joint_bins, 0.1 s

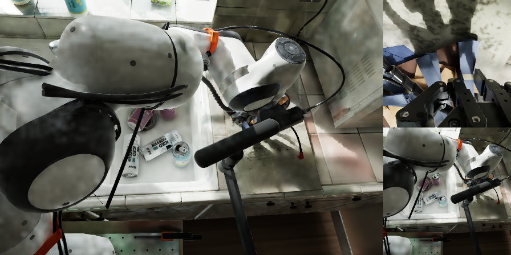R joints 0 20 -53 -115 22 129 -88, 389 -463 34, 5 -4 -100, -38 92 -6, 22. Camera 29 -212 740, 42 -11 -90, -1 -99 11

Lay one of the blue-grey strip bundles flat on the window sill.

128 128 128 128 128 128 128 0
